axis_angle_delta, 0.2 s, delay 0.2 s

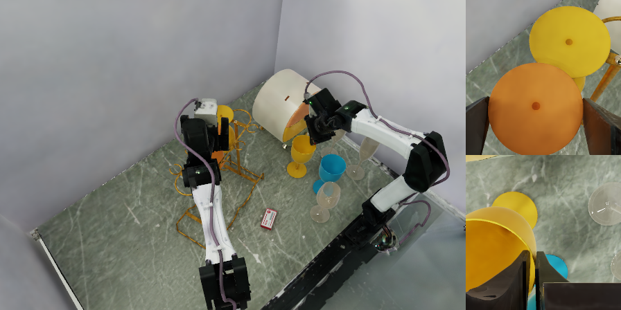R 314 -325 163, 48 -16 -86, -33 -94 -1, 4. L 469 4 344, 67 -68 -29, -71 -71 1, 75. Camera -65 369 1153, 43 -37 -82, -65 -76 0

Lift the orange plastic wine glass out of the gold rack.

right position: -0.1 -0.1 -0.2; rotation: 0.00 0.39 0.92 0.5; gripper: 4.3
left position: 0.2 0.2 0.9; rotation: -0.49 -0.87 0.01 0.2; gripper: 6.0
